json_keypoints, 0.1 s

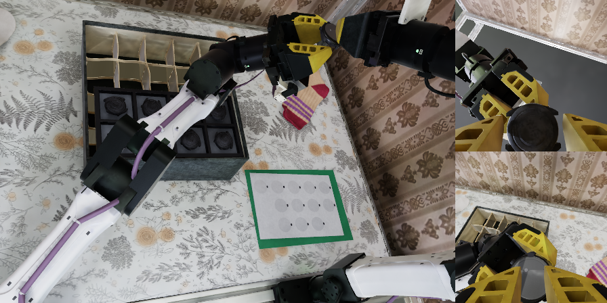R 345 -184 424, 77 27 -58, 30 -95 -4, 15. L 352 -177 382, -29 -63 72, 92 -40 2, 40. Camera 2 197 723, 39 -41 -82, -18 -91 38
{"right": {"points": [252.3, -216.2, 494.0, 339.3, -167.3, 425.1, 349.9, -200.6, 423.7]}, "left": {"points": [387.1, -100.6, 296.1, 379.3, -188.5, 382.7, 324.8, -164.6, 381.6]}}

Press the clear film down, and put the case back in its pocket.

{"right": {"points": [250.9, -216.3, 489.8, 338.0, -174.4, 417.9, 344.2, -193.4, 417.1]}, "left": {"points": [387.1, -100.5, 296.4, 373.2, -185.8, 382.9, 330.8, -167.2, 382.0]}}
